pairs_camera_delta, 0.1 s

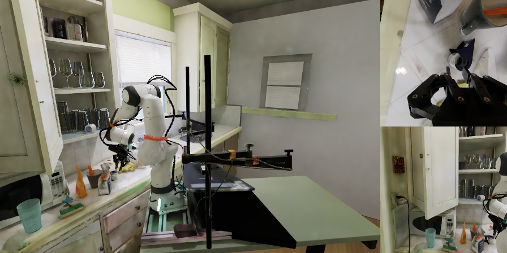R -533 312 1426, -30 94 14, -90 -33 29, 35. Camera 715, 0 -97 -23

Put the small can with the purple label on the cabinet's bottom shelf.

position x=-21 y=-7 z=-8 rotation rx=+0.4 ry=-0.3 rz=+1.4 grip=+1
